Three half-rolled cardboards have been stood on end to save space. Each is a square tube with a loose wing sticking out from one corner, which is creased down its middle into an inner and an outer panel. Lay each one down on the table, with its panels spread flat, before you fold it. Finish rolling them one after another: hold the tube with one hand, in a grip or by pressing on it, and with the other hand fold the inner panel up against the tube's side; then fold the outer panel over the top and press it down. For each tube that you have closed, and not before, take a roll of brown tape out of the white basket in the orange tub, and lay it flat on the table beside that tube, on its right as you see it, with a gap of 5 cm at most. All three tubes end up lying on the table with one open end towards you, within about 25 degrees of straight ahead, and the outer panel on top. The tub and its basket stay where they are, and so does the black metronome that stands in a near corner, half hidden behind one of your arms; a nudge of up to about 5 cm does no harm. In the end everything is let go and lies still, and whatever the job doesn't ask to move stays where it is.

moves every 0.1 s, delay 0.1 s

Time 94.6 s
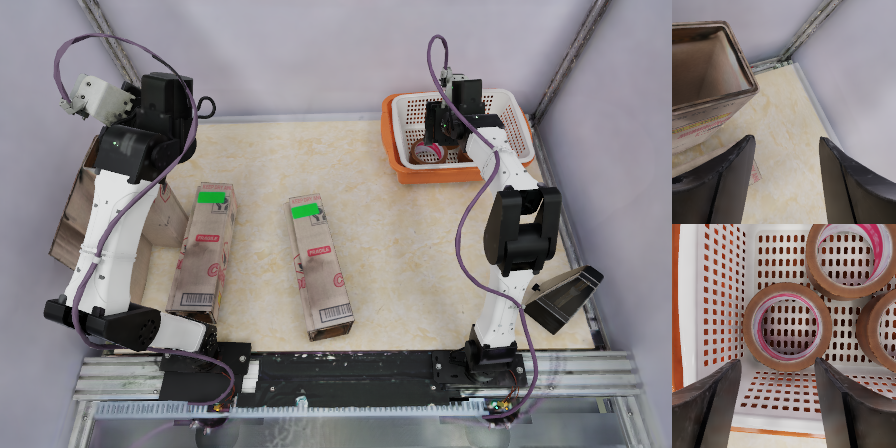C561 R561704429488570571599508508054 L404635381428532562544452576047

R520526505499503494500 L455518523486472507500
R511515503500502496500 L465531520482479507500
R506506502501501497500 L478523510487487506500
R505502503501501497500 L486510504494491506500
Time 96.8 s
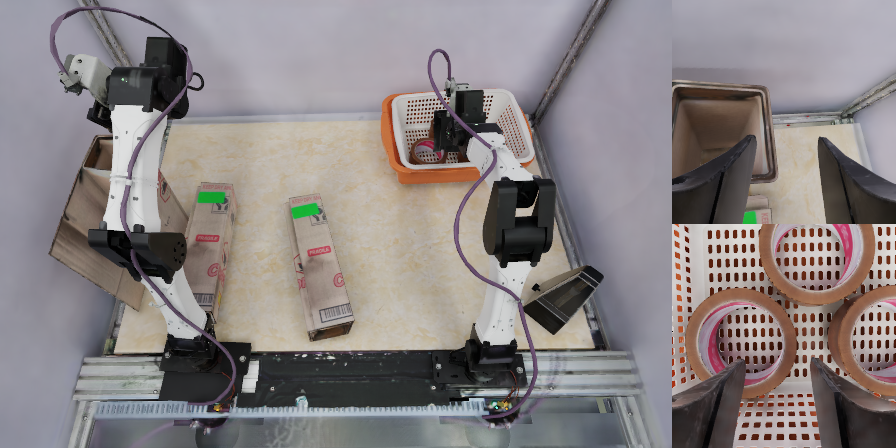C561 R568715433496571570600502505046 L385644390410534526517472595042

R506528516 L480538502476499499500
R504522515 L485532502478501499500
R502518515 L488527503481502498500
R500512513 L495520502486503497500
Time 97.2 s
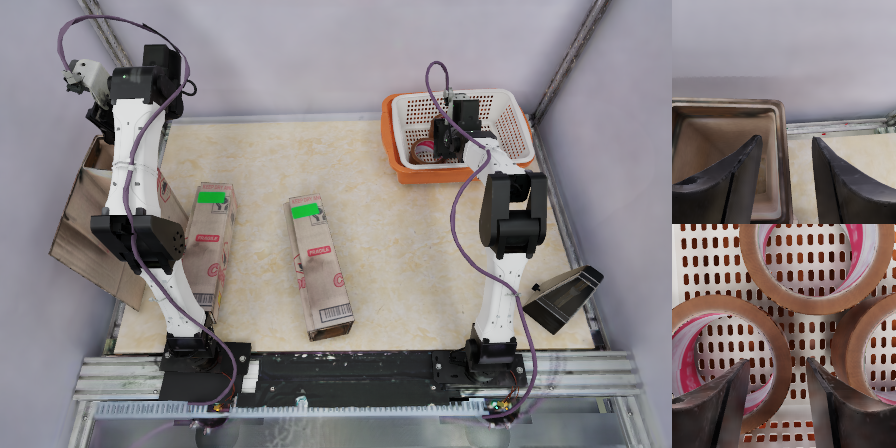C561 R570726436497572569600502503041 L378652391408536515512491599036

R500508512 L500513501491503497500
R500502509 L503510501494503497500
R500498507 L504510501495503496500
R500495506 L504510501496503496500
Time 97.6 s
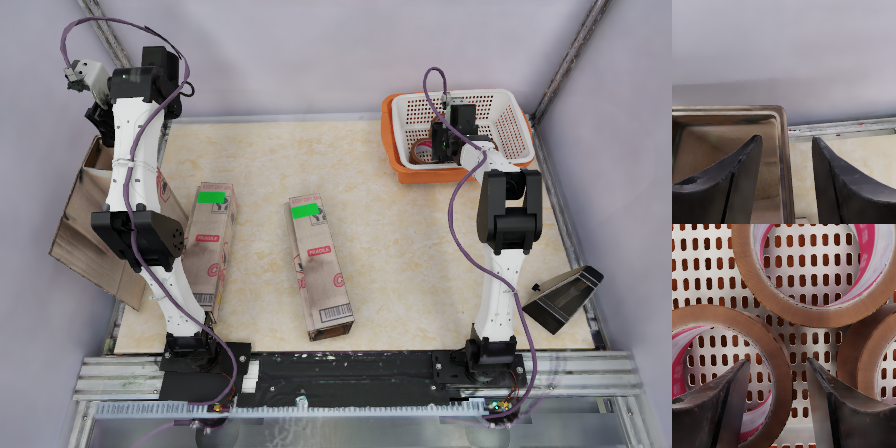C561 R570730438497572569600502503041 L377654391408536513513497599036

R500494505 L504510501496503496500
R500494504 L503508500497502497500
R500495504 L502503500
R500495504
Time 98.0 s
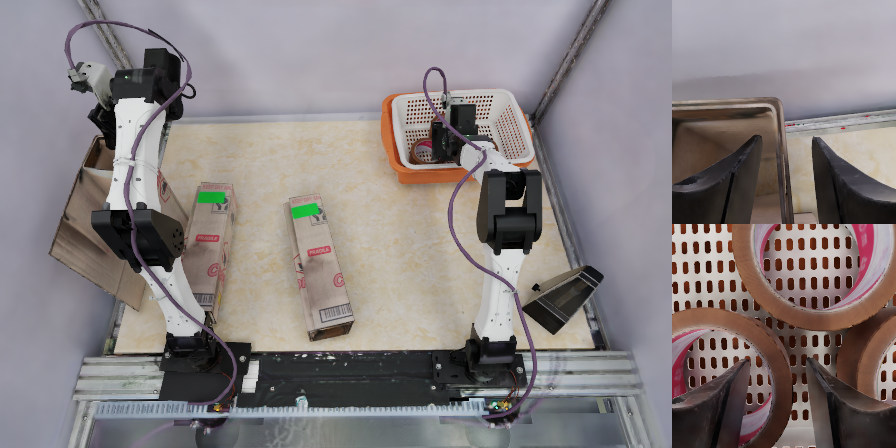C561 R570730438497571570600502503041 L377657391409539513515501599036

R500495503
R500496503 L500498499
R500496503 L500498499
R500496503 L500498499
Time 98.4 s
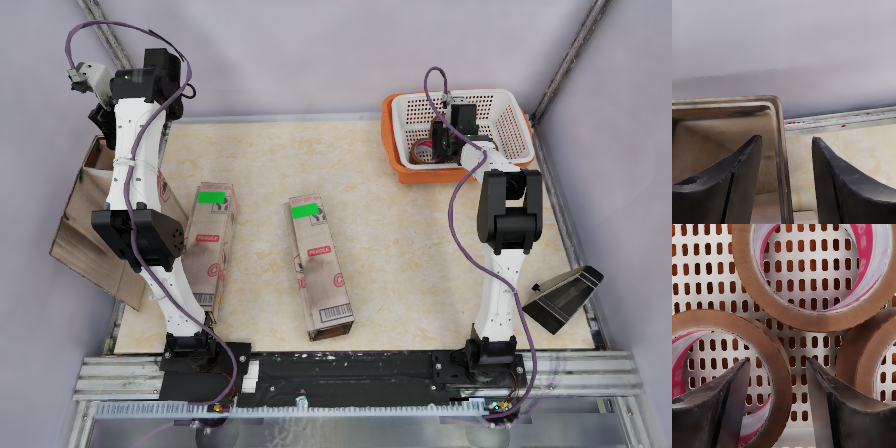C561 R570730438496571570600502504041 L377657391409540513515501599036

R500496503 L500498499
R500497502 L500498499
L500498499
L500498499
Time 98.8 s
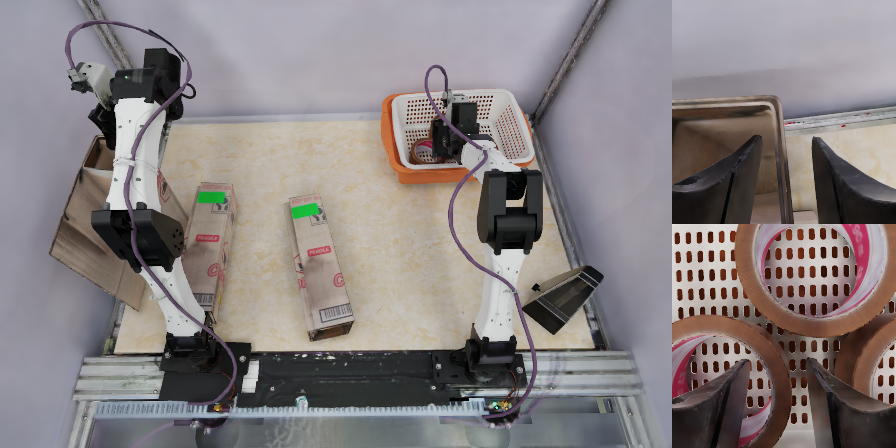C561 R570728439496570571600502504041 L377657391409540513515501599036

L500498499
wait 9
R500501499499501500460 L500499499500500500464
R500501499499501500460 L500499499500500500464
R500501499499500500475 L500499499500500500478
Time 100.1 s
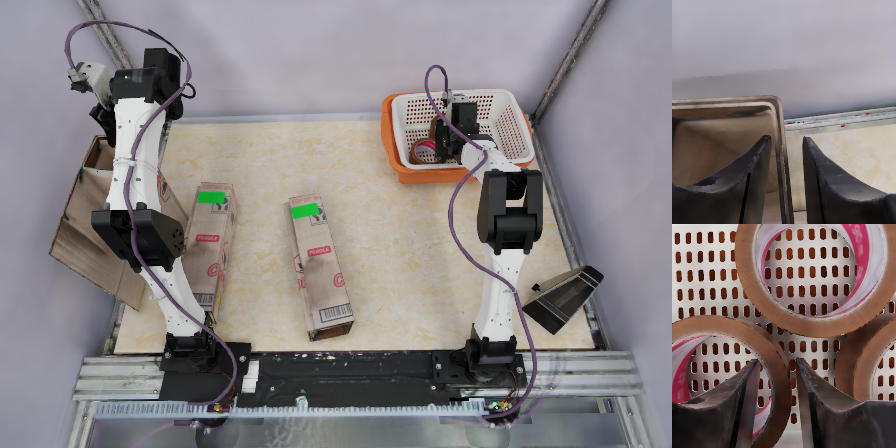C561 R570728439496570571600502504022 L377657391409540513515501599015

R500501499499500500484 L500500501500500500493
R500501499499501500484 L500500500500500500494
R500501499499500500484 L500500500500500500494
R500497499 L500496501
R499493499 L500492501500501500494
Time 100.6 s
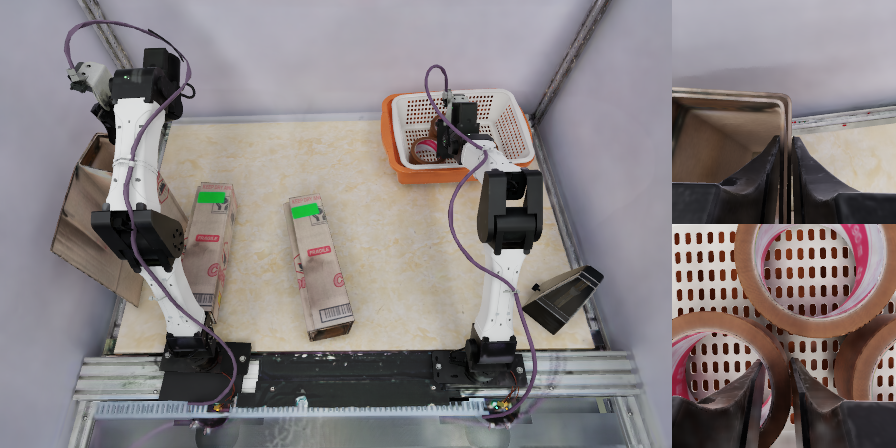C561 R570728439496570571600502504018 L378657391409540513515501599007

R500487499 L500487501500503500494
R500481500 L499488501497504501494
R500482501 L499495501495503501494
R500485501 L499496501496502501494
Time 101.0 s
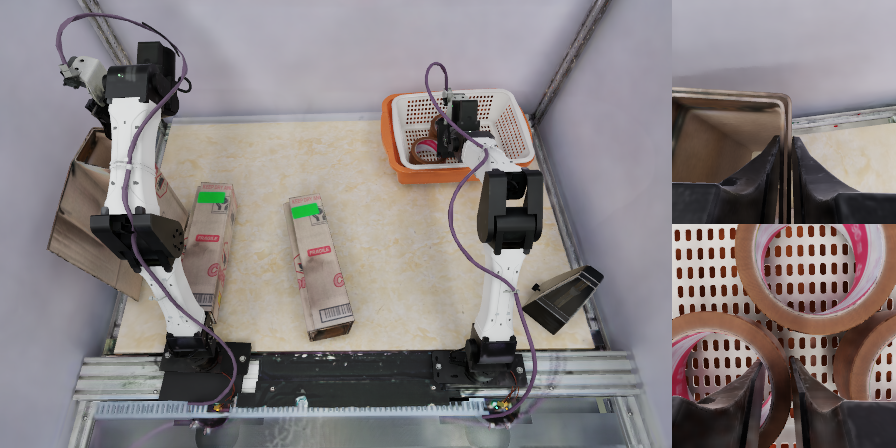C561 R570727439496572570600502504018 L378652391410540516517497599007

R500488501 L499500502496501501494
R500488501 L499505502494501501494
R500487502 L499507502494501501494
R499487503503500500490 L499509503494501501494
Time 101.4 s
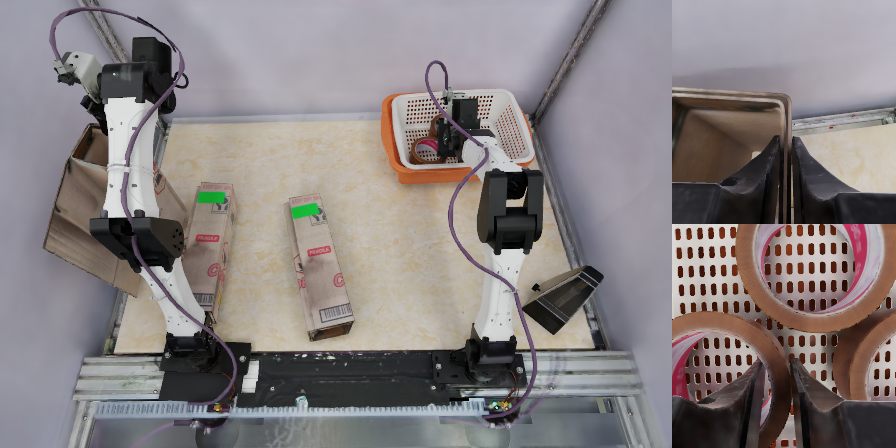C561 R570727438496572569600502504018 L378649390410539518517495598007

R500488502503500500490 L499509503494501501494
R500488502 L499508503495501501494
R500489502 L499507503497500500494
R500489502 L499504502
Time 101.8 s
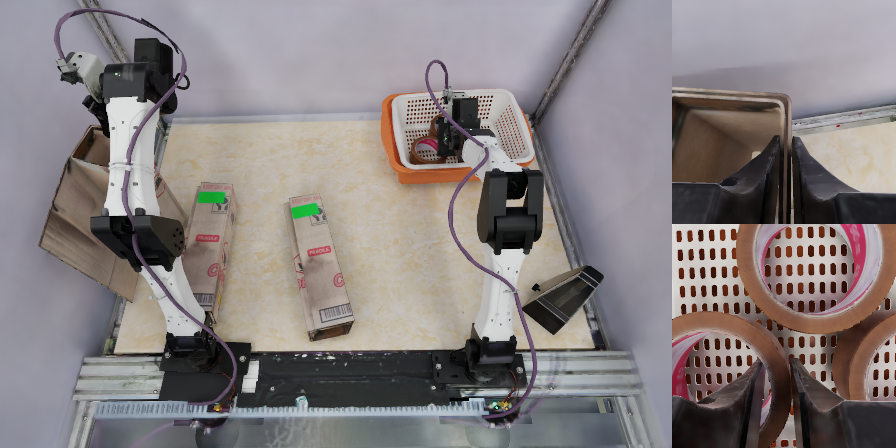C561 R570727439496572569600502504018 L378651391410540517518500598007

R500490502
R500490502 L499498500
R500492501 L499497500
R500495501 L500497500
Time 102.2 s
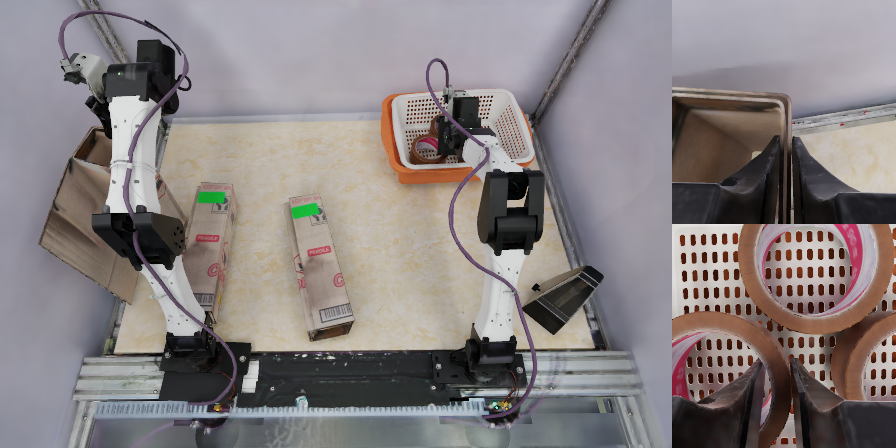C561 R570725439496571570600502504018 L378652391410540516518502598007

L500497500
R500502501 L500497500
R500503501 L500497500
R500503501 L500497500
R500503501 L500497500
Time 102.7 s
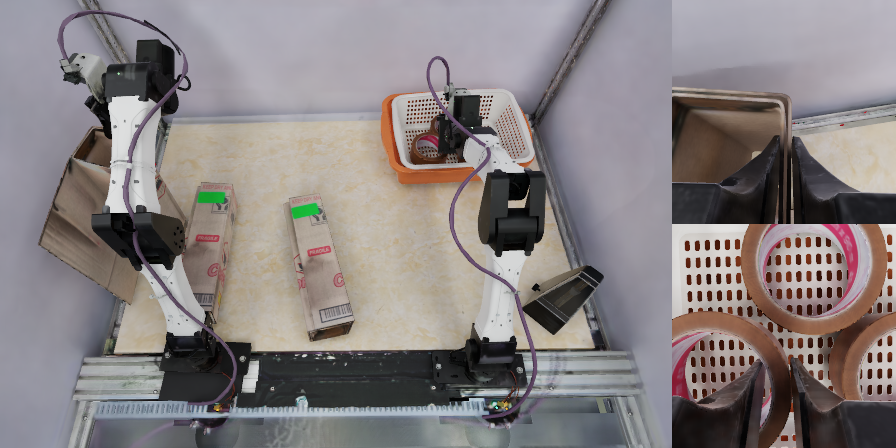C561 R570723439496571571600502504018 L377652391410540516518502598007

R499503501
R500502501
R500502500
R499502500
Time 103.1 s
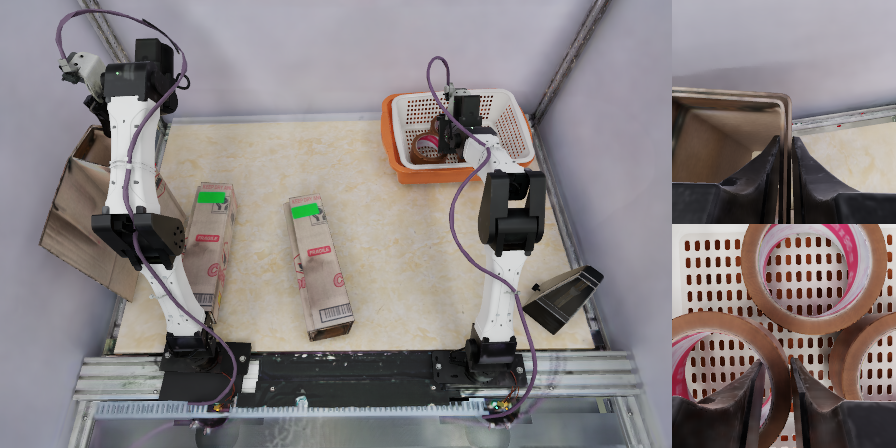C561 R570723439496571571600502504018 L377651391410540516518500598007

R499503500
R499502500
R500503500
R499503500
R499503499
R500493499
R500482499
R502464500500501500490
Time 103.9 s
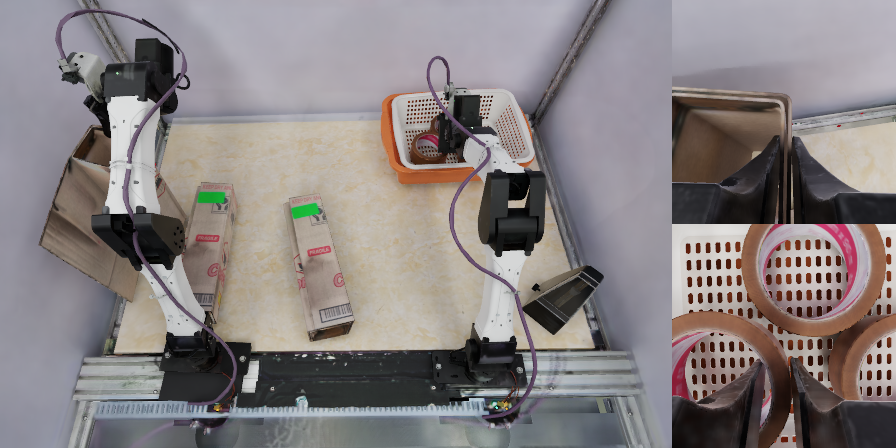C561 R570722440496570571600502504018 L377651391410540516518500598007

R503450498500502500490
R502439493500503500490
R500432487500503500490
R487433477500500501490
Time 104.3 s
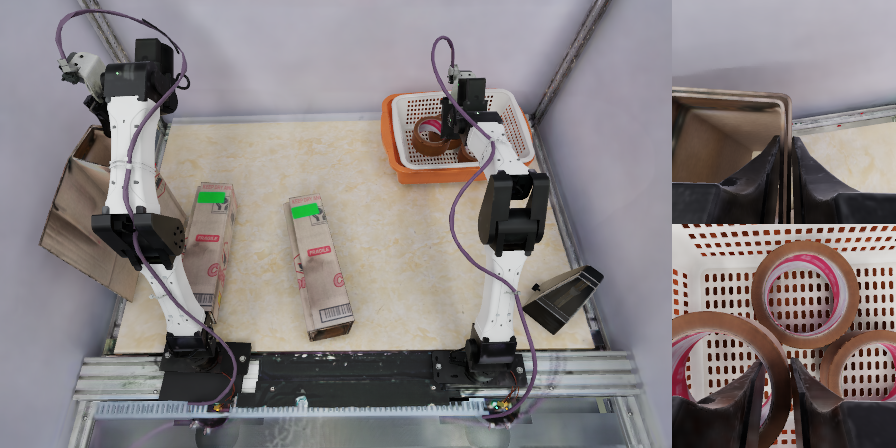C561 R570709442496567574600502503018 L377652391410540516518500598007

R475437470500497501490
R451452462498489501490
R430464458496482501490
R418478455494477501490
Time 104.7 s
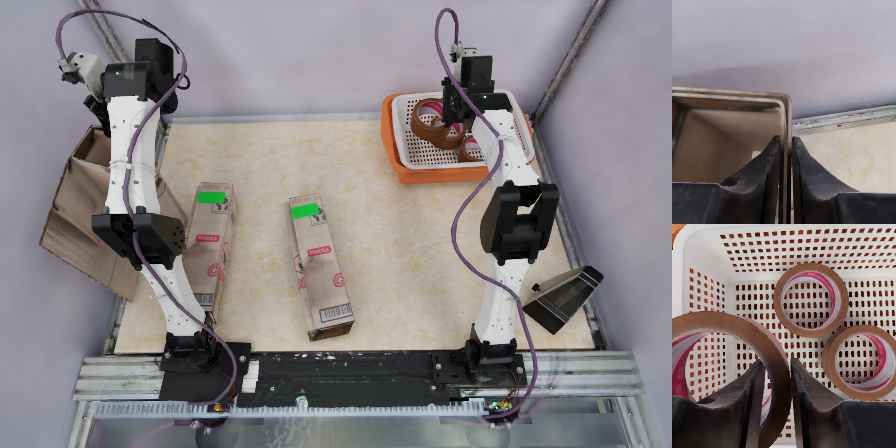C561 R561688436492564577600503508018 L377651391410540516518500598007

R416487452493474501490
R419494448492472500490
R422499445492471499490
R424504442492469498490
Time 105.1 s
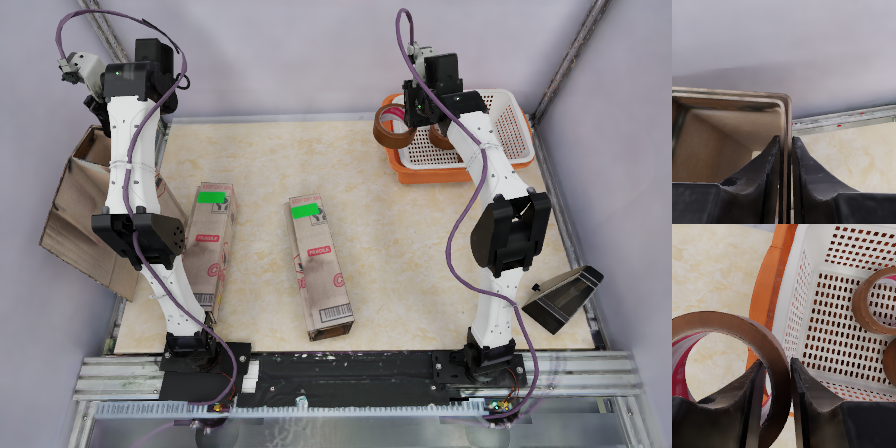C561 R537683426474565572595505530018 L377652391410540516518500598007

R424508439492468498490
R425511437492467498490
R427512435493467498490
R429512433494467498490
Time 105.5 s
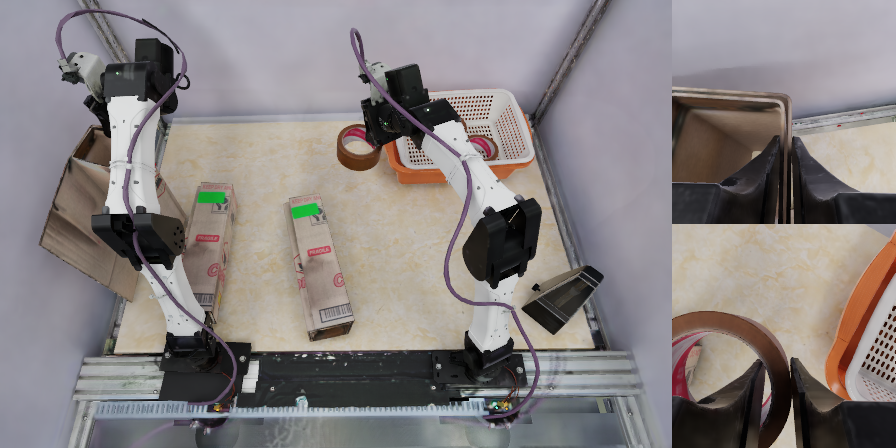C561 R509682409453567557581507559018 L377652391410540516518500598007

R431512432494467498490
R432513431495467497490
R433515432495467497490
R434520433496467497490
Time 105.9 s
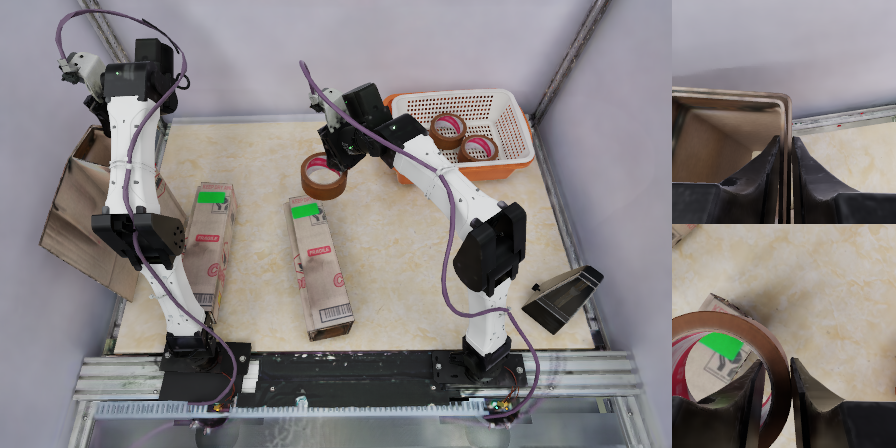C561 R489684393440568541562508578018 L377652391410540516518500598007

R434525435496467497490
R432532440497469496490
R429539445498470496490
R428545451499472496490
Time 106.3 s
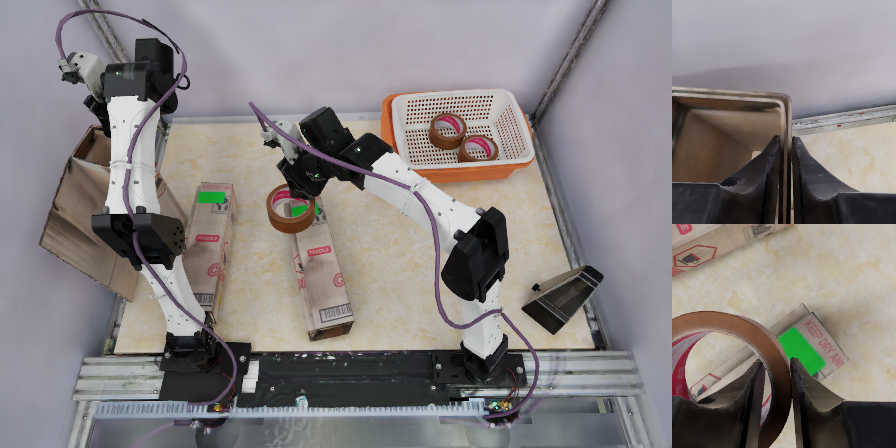C561 R467686373430568522536507593018 L377652391410540516518500598007

R428546456501474497490
R436549466502478498490
R444552474503482499490
R461559483502487500490
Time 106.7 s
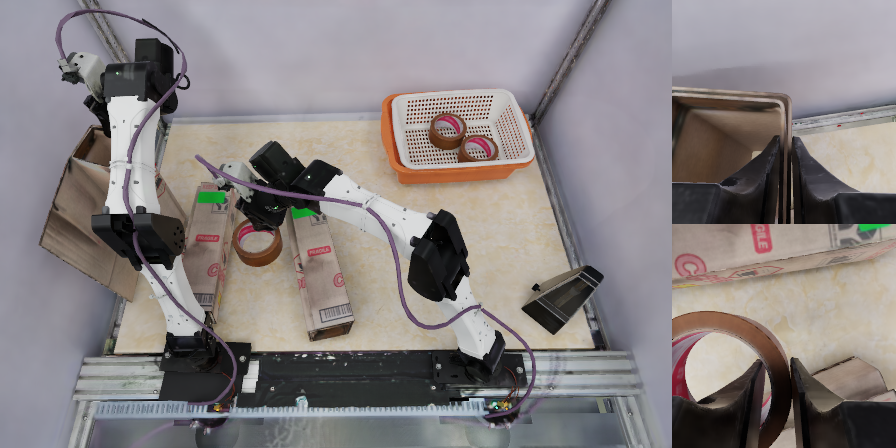C561 R444701359429571505512505599018 L377652391410540516518500598007

R472563489502491500490
R484565494501494500490
R491569495500495500490
R494565494500495499490
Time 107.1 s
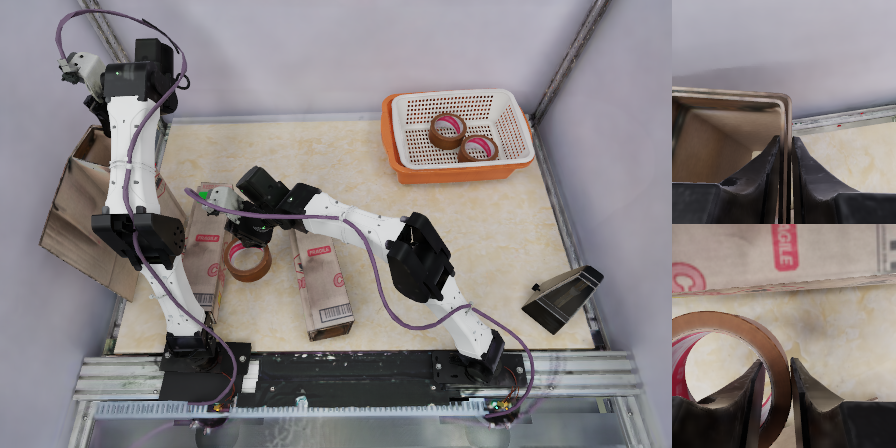C561 R439716357429570504508503600018 L377652391410540516518500598007

R496558494499495499490
R495544494499496500490
R496534494499496500490
R498527493499496499490
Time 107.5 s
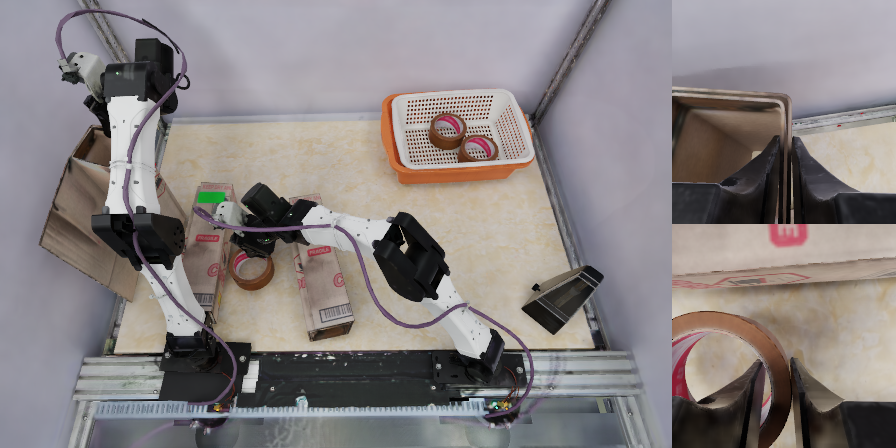C561 R438726358428569504508502600018 L377652391410540516518500598007

R500523492498496498490
R502524490498496497490
R504525490497496496490
R504526489497496496490
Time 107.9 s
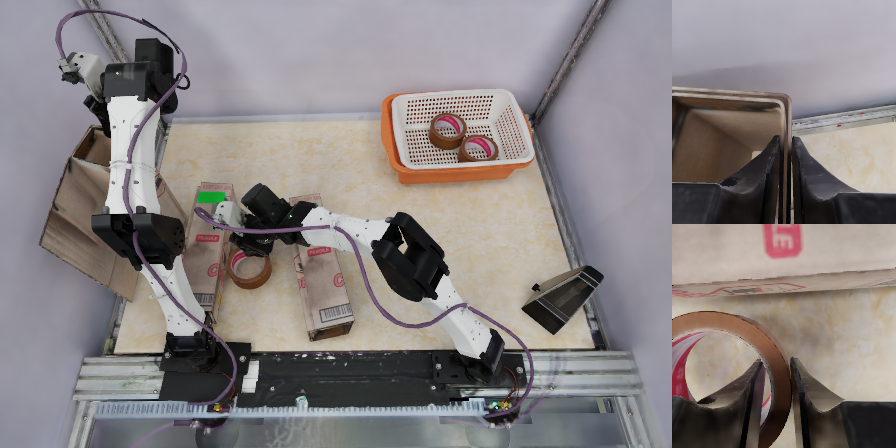C561 R437726358427568505508501600018 L377652391410540516518500598007

R505525489497496496490
R504524489497496496490
R503517491497497497490
R500507494498498499490
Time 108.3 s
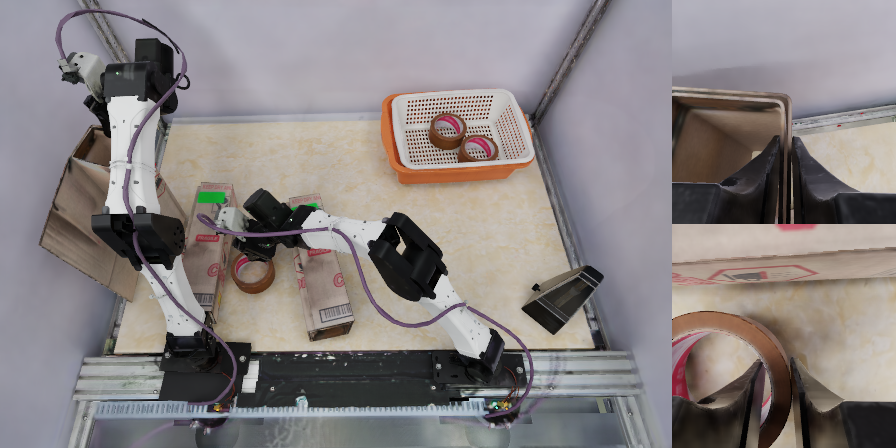C561 R438731357429570503506502600018 L377652391410540516518500598007

R499499497
R500499498
hold
hold
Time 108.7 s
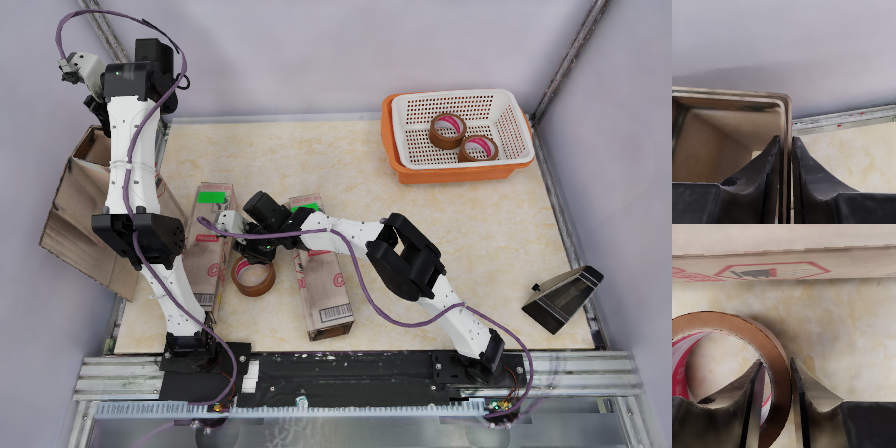C561 R438732356429570501504503600018 L377652391410540516518500598007

hold
R501499500500500499519 L499490498506500501494
R501499500500500499519 L499481497512499501494
R502491500500500499517 L498463493522497501494
R503482500 L497445490532496501494
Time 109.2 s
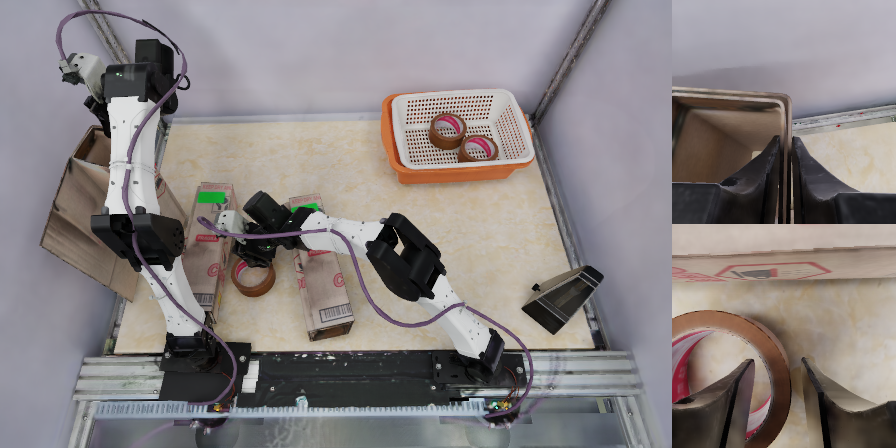C561 R438732356429570500504504600034 L377651391410540517518498598007

R506464501 L499428485542496500494
R507445502 L501417481548497500494
R518427505501503501500 L509411476548502499494
R530414507502506501500 L517409475547506499494
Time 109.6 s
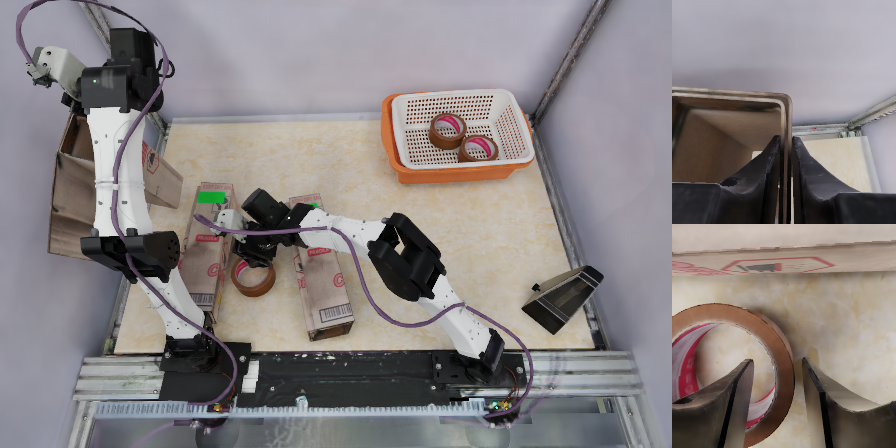C561 R439730355431573499504506600035 L377635386410533527516468593007

R551412512501511500507 L532416477539515499494
R566416518500515499507 L545424482532523499494
R583435525498520497510 L557441488519532501494
R595457525495524494505 L562455493508536504494
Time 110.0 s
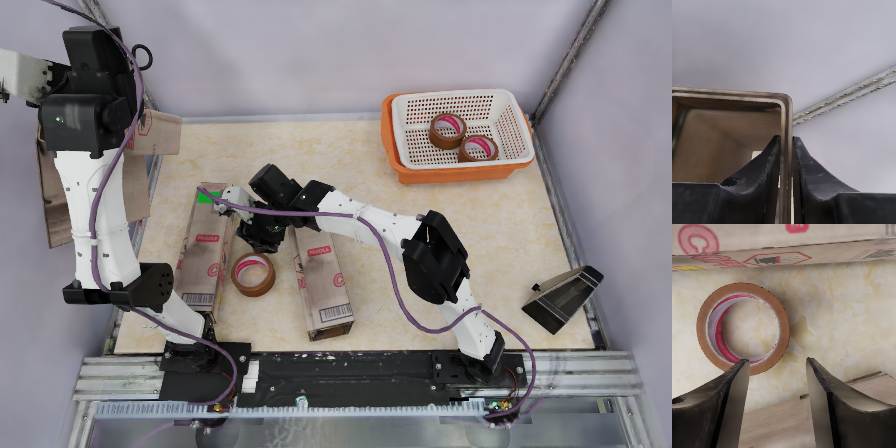C561 R450706356430571503509505600042 L385612375414521547526437574007

R600478522492526491509 L565472499498539509494
R599487519490526491506 L566484503492540512494
R598491518490527493509 L565496505487539516494
R598493516490529494506 L563503505485538519494
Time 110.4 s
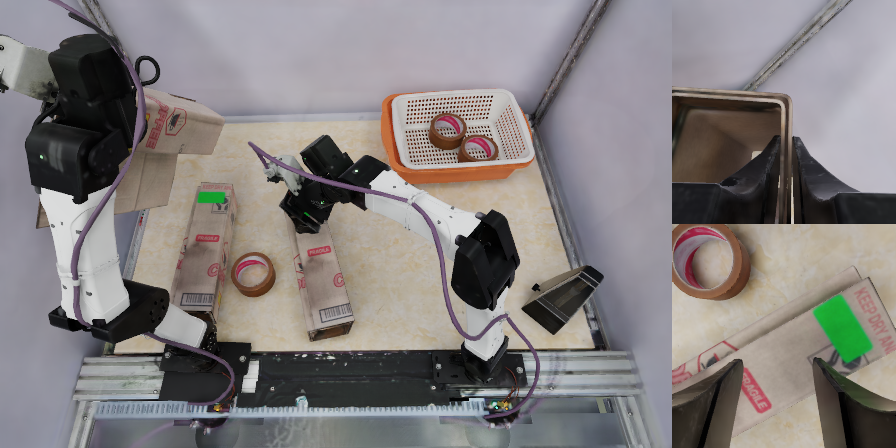C561 R480698366437576514534511593052 L406604373439517577558444559007

R598497514489530495509 L562509504483537522494
R596499512488531497506 L561513502483537524494
R596505511486532499510 L559516499483536525494
R594509508485533500507 L558519498484536526494
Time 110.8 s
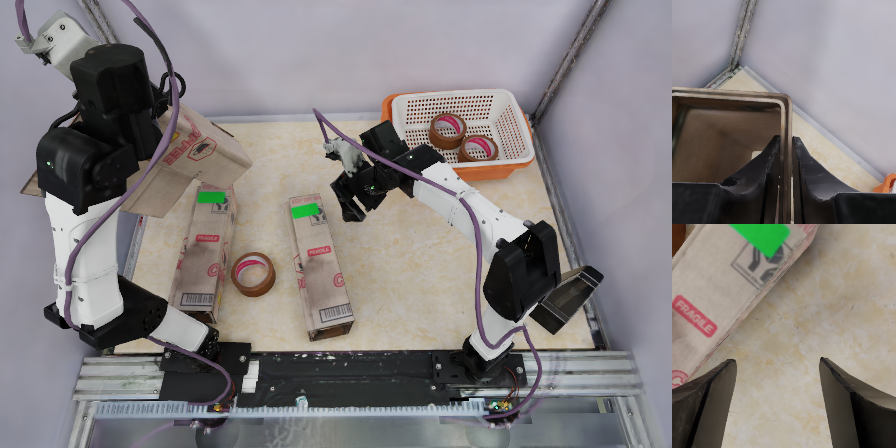C561 R506698372444580523557517580062 L421607375461521590582465544007

R591512505484534503510 L557521496484535528494
R588513503484535506507 L558524496485535529494
R586514502484536510511 L557525494486535530494
R585514502485536512507 L558527494487535531494
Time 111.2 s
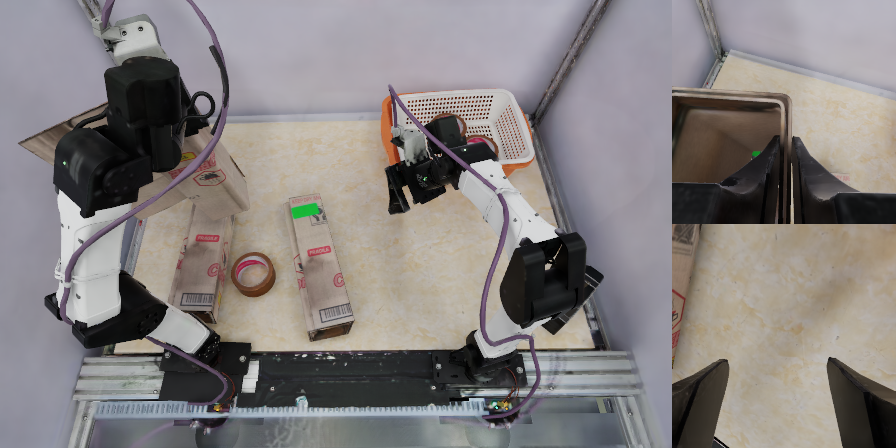C561 R536703378452583530581528552074 L438613373485530594598494518007

R582515503486536515510 L557530493487534532494
R580516503487536517506 L557530491488534532494
R578519505489536520506 L555531489490534532494
R577525507490535522500 L554532487491534532494
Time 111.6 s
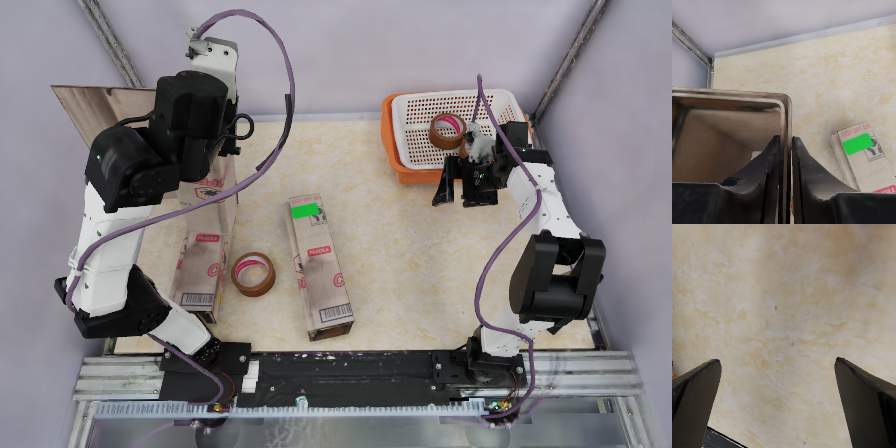C561 R565707381456581539589543513084 L454622371504541591596523485007

R574528508492534522500 L552532484492535532494
R571527509496532522500 L552531483493535532494
R559524509499526519500 L551532481494535533494
R550522508501522517500 L550534479495534533494
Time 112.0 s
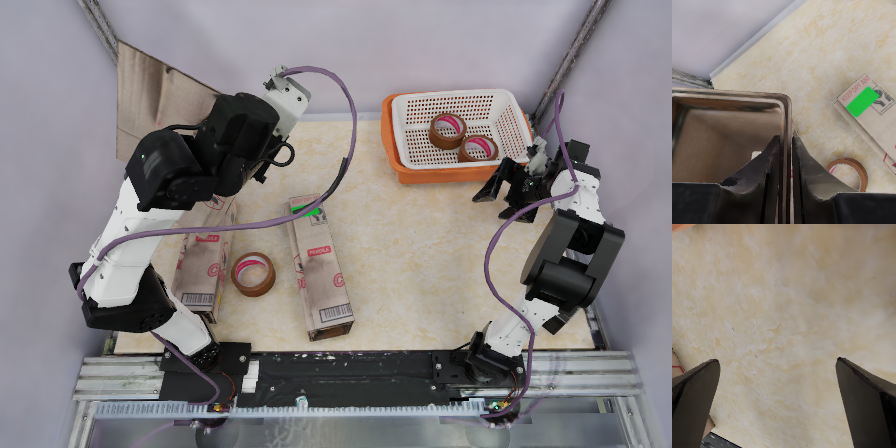C561 R594718384457575550575560474086 L471633364518555582571550451007

R528519507502514512500 L548535478496534533494
R513516505502508508500 L546535476497534533494
R502509503502503505500 L544535475498534533494
R500504501501502504500 L544535473499534533494
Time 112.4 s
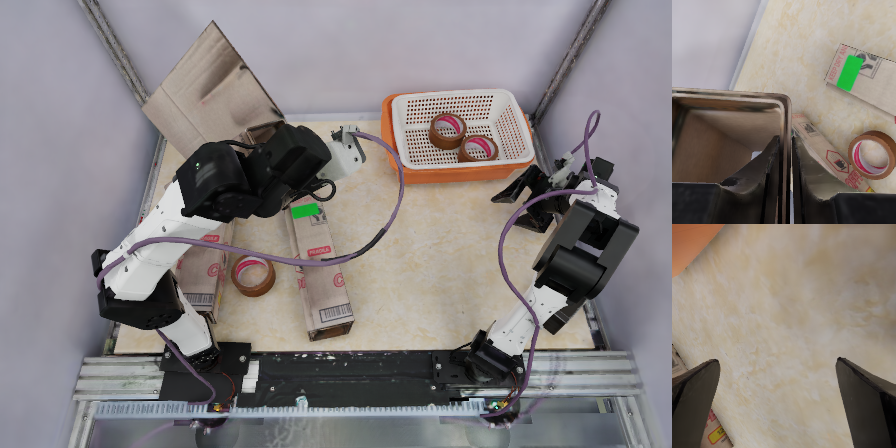C561 R602723385457571555567566467086 L483643357523564573538563433007

R500502500500501503500 L542537472500534534494
R499503499499501503500 L541538471500534534494
R499503498499501503500 L539539470501534534494
R499503498499502503500 L537540469502533534494
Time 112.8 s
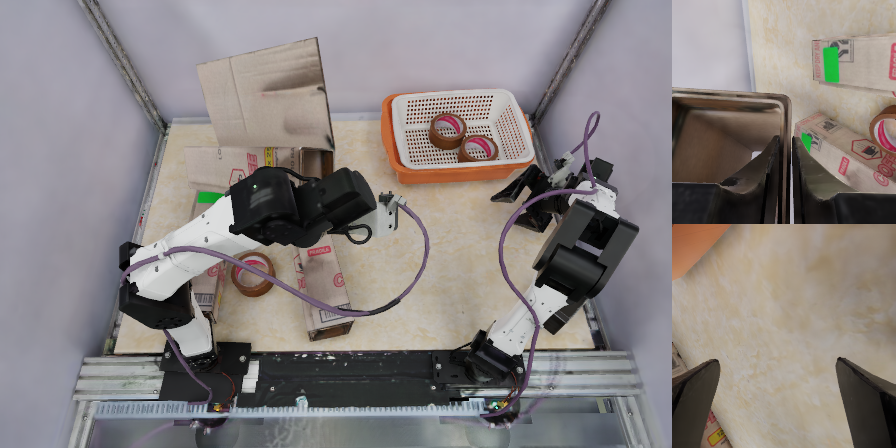C561 R601723386456570556567567468086 L496656347522574564488567427007

R499502498 L535541467504533535494
R500502498 L534542466505533535494
R501501498 L532543466506533535494
R502500499 L530543467508532534494
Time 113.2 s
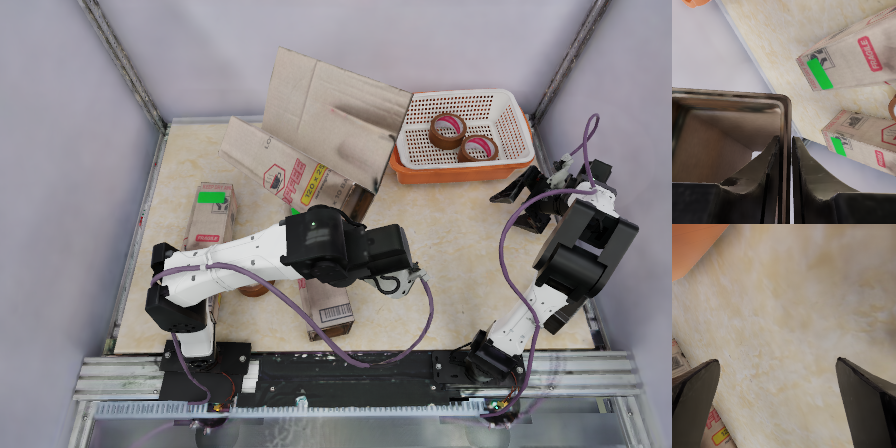C561 R601724386455570556565568467086 L505668337516579559450558436007

L528545468510531534494
L527545468512531534494
L527549469514530533494
L527552470515530532494
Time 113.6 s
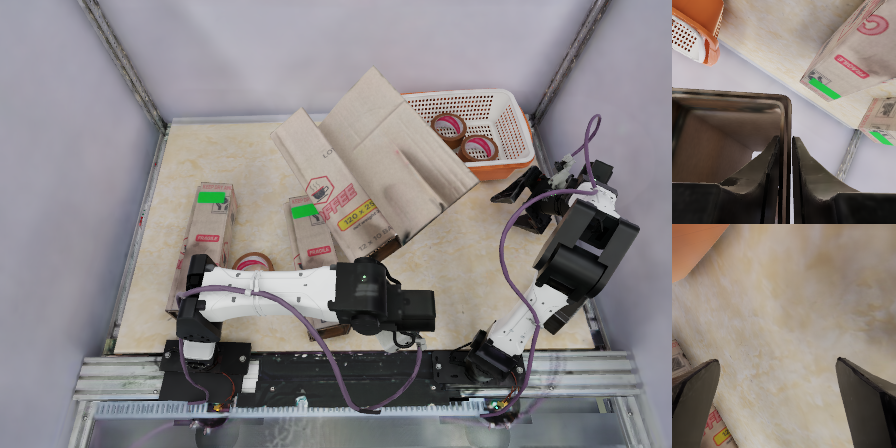C561 R601724386455570556565569466086 L512684325507580559417537459007

L525560473513528530494
L524565475511526528494
L523566479502521521494
L522565482494516516494
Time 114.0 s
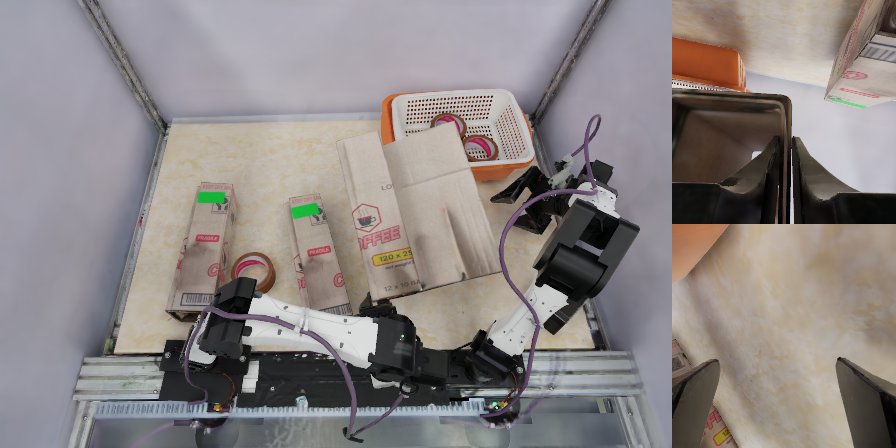C561 R601724386455570556564569466086 L517704315499576564402510485007

L520555484483509509494
L517550484475504504494
L512545484474501502494
L510542487476499500494
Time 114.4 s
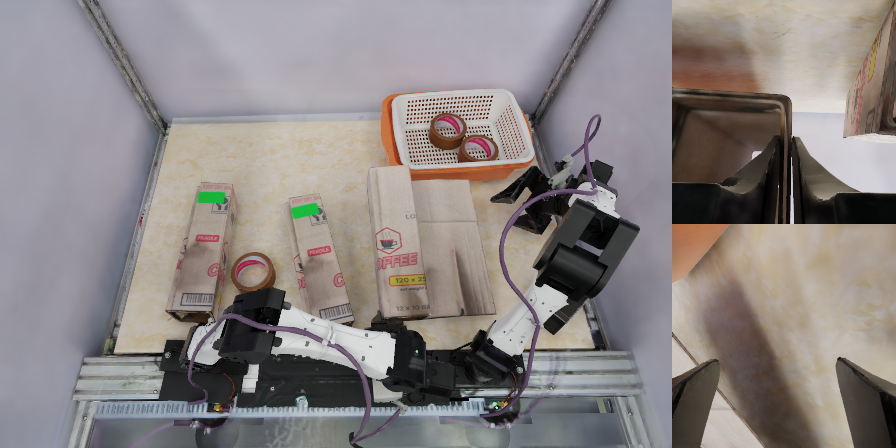C561 R601724386455570556564569466086 L521720311496584554400500494007

L507541488483500501494
L503542489489501502494
L502536491493502502494
L501529493496502501494
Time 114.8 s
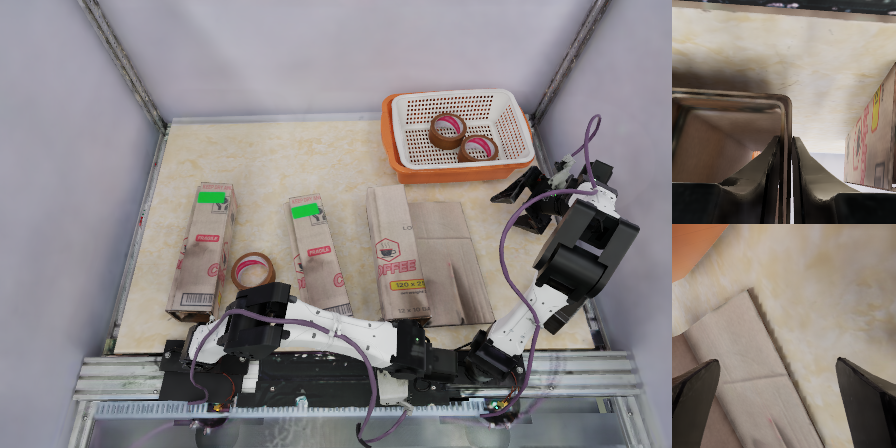C561 R601724386455570556564569466086 L523730308496592540400499492007

L502519495497502501494
L502514496
L501511496
L500510497
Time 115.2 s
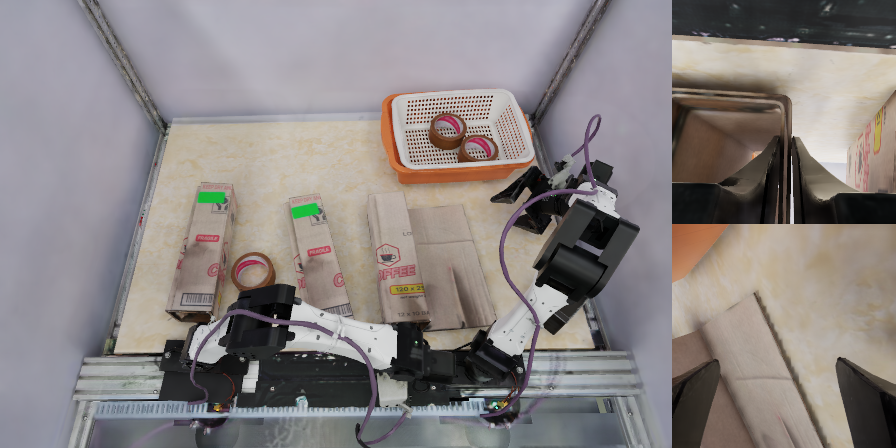C561 R601724386455570556564569466086 L523732308497592539400500493007

L499510497
L499510497
L499509497
L498506497
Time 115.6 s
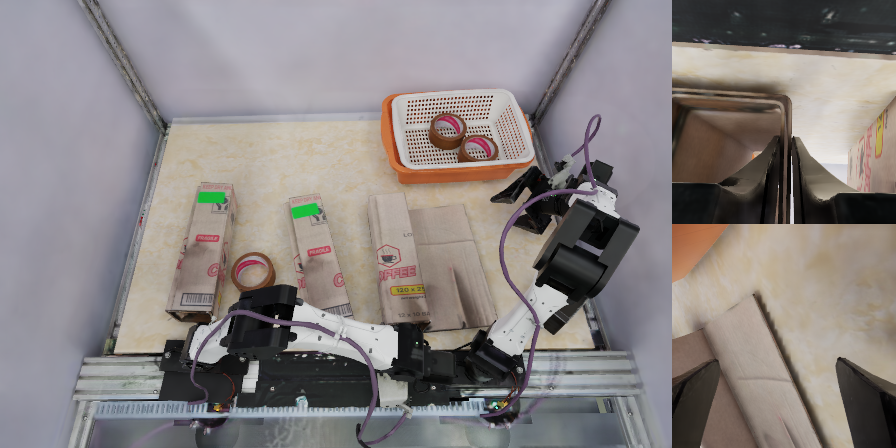C561 R601724386455570556564569466086 L524733308497592539400500493007

L499504498
L499504498
L499503498
L499502499
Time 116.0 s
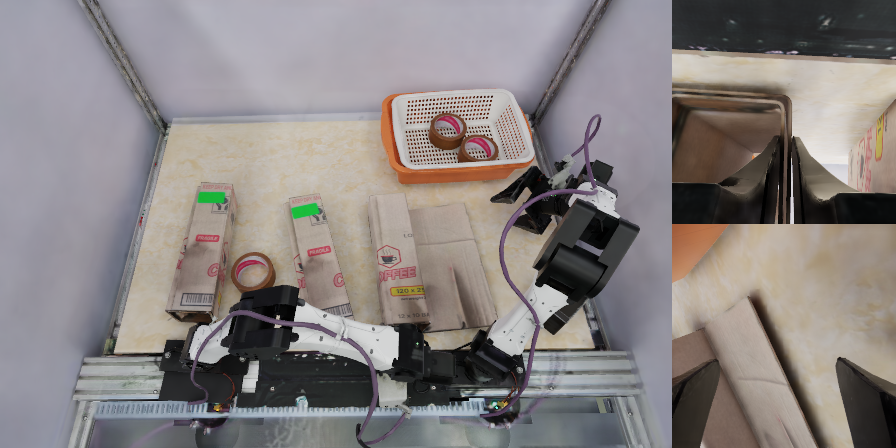C561 R601724386455570556564569466086 L523734308496592539400499494007

hold
hold
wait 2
R491502491501492504500
R483503482502485508500
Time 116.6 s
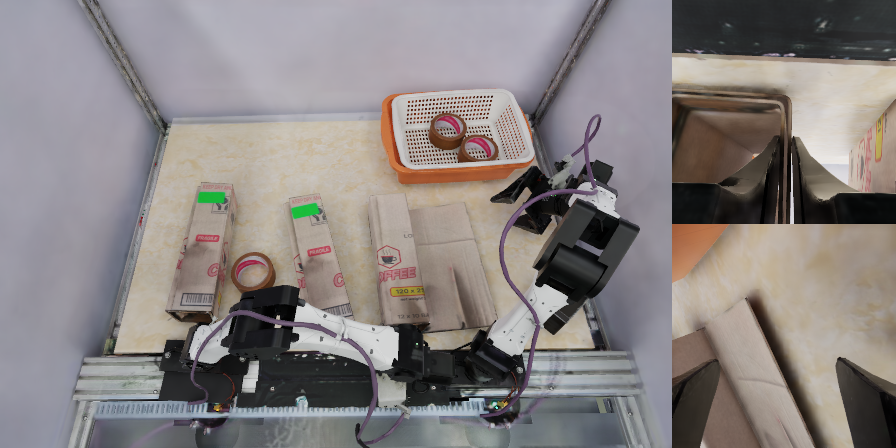C561 R601724386455570556565569467086 L523734308496592539400498494007

R475505474502478512500
R470505470502475514500
R467501469503473515500 L500499499500499495494
R467495470505472516500 L501499499500499490494
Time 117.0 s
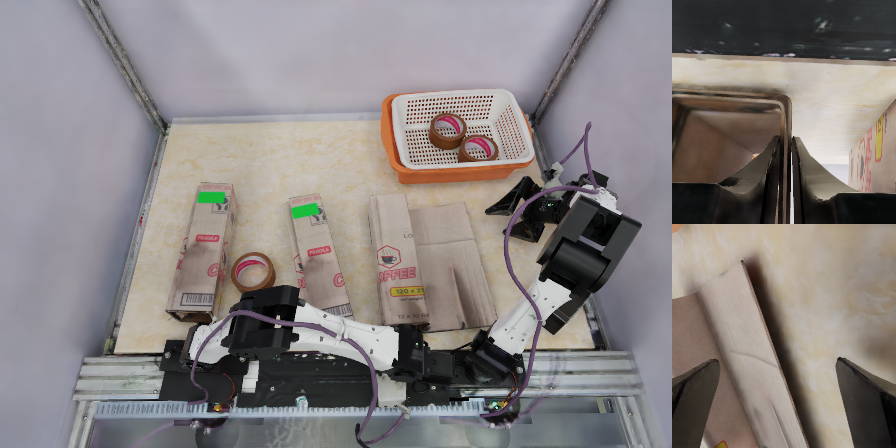C561 R595728378438564545563575480086 L523735308496592539400498494007

R468493471505472516500 L501495499500497482494
R467493469505472517500 L503490499499496476494
R469493476503480514500 L506487498498495471494
R473492484503487510500 L509485499497493468494
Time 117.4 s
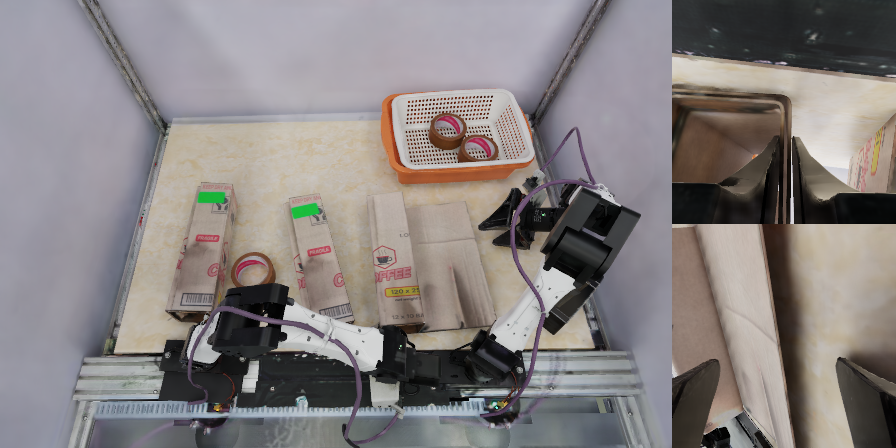C561 R589730371423555532557582496086 L521736308507591541401510495007

R479490492502493507500 L513483499497492469494
R482492496501496507500 L515483498496492470494
R483492496499498509500 L516483497496492475494
R483491496498498510500 L515484497496493480494
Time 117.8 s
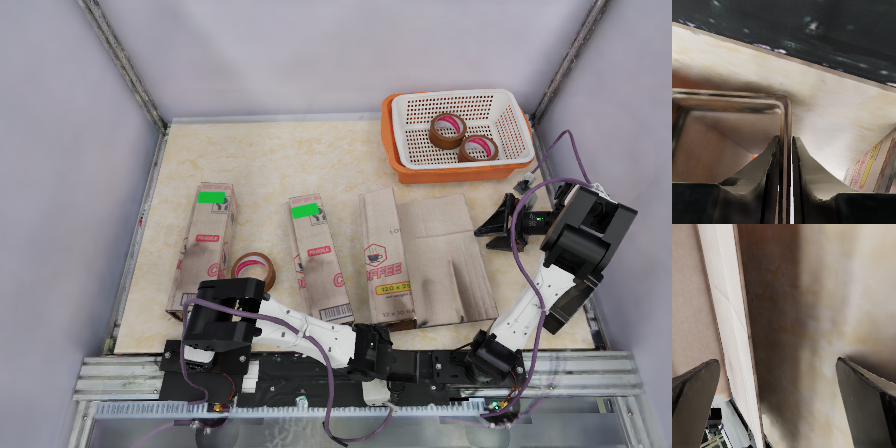C561 R585730369419551528554584503086 L520735309523588541404528494007

R472492495497498513500 L514484496496494485494
R461492494496499515500 L512485496496495489494
R453495494496499515487 L510486496496496492494
R452497496497499513487 L509487495496497495494
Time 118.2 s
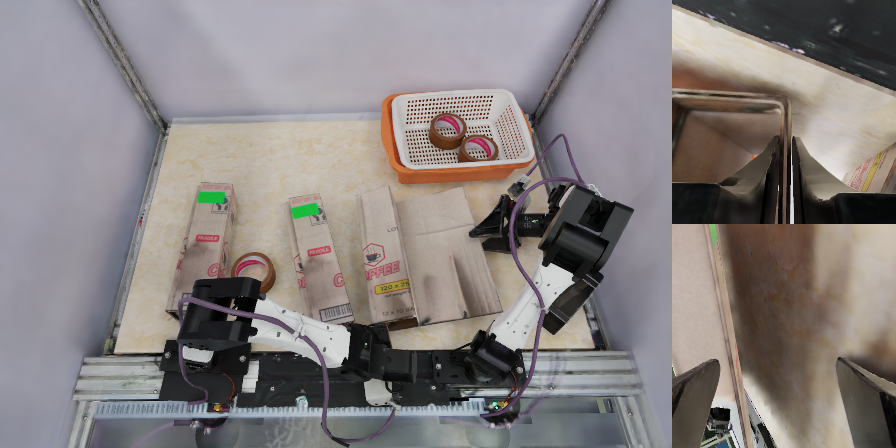C561 R579730367414544527546589502084 L522735310528586542407534492007

R463499501500500507470 L509488495497497498494
R473498505502501504479 L508488495497498501494
R485495507503501501466 L506492496497499509494
R492492508503501500479 L504498497499501515494
